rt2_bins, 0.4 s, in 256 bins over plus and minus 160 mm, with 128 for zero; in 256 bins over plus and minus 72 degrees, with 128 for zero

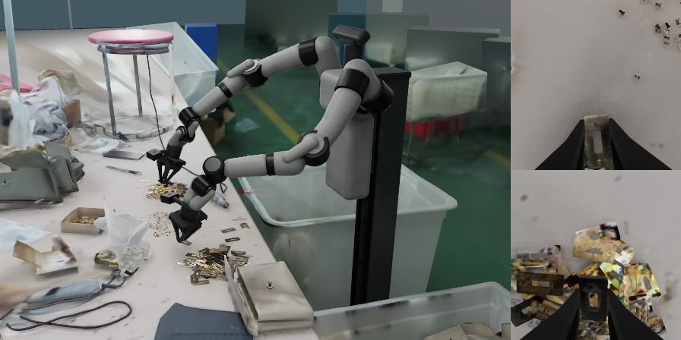R 548 -350 64, 37 3 -93, 47 -87 16, 22. L 586 92 40, 18 -33 -93, -88 -48 0, 19. Camera 914 1637 828, -32 -88 -34, -94 34 0

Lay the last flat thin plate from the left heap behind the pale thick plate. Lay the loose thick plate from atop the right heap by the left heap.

0 128 128 128 128 128 128 206 98 98 129 128 129 117 211
